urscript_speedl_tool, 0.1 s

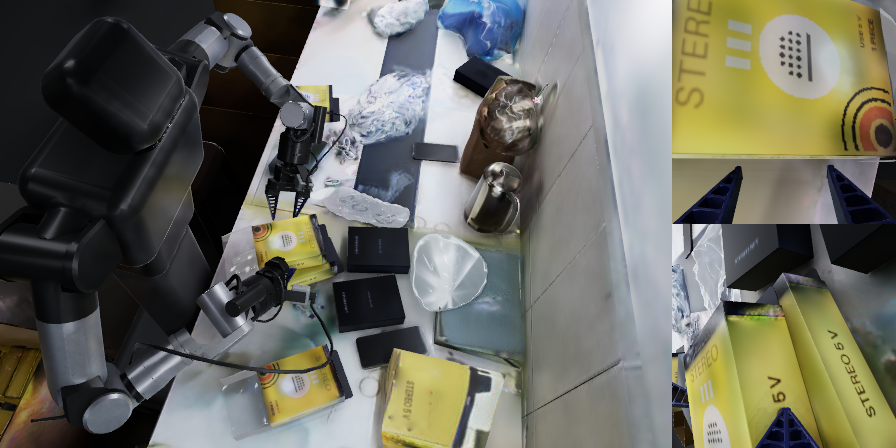R -108 1061 555, 46 59 67, -11 78 -61, 0. L -143 1056 715, -16 71 -69, -89 -41 -22, 58. Camera 1159, 0 84 55, 100 0 0

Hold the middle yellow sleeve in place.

speedl(in_tool([-0.007, 0.004, 0.012, 0.00, 0.00, 0.00]), a=5) # right
rq_move(255) # right
speedl(in_tool([-0.003, -0.009, 0.016, 0.00, 0.00, 0.00]), a=5) # left
rq_move(111) # left
